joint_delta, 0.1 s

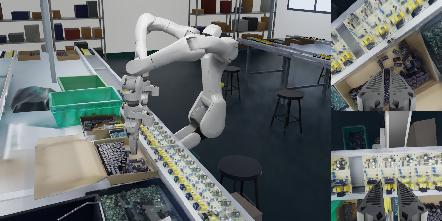R joints 33 -29 -133 -116 1 10 52, 403 -59 80, 4 2 -100, 3 100 2, 53. L joints -27 37 137 -71 91 -61 29, 552 320 84, 1 -4 -100, 57 82 -3, 17. Camera 906 1753 826, -32 -88 -34, -94 34 0

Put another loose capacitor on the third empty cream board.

R524479506479525491506501 L518533446549267416284495
